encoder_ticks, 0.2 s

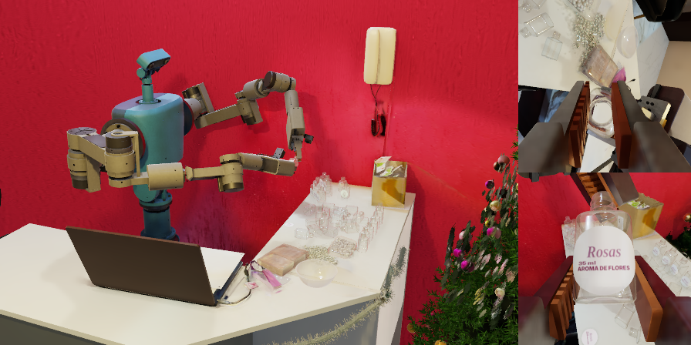R joints -1 60 -66 147 37 -67, 546 -61 224, 35 88 -34, 93 -35 5, 27. L joints -22 100 -29 -124 63 -63, 564 -16 250, 32 -67 -67, 26 -62 74, 12. Camera 1028 -1679 821, -32 88 -34, 94 34 0
2033,2729,1296,3721,2466,1287,27,1798,3184,1723,641,2764,1334,12

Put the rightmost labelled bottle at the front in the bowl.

2033,2729,1296,3721,2466,1287,23,1798,3184,1723,641,2764,1334,31
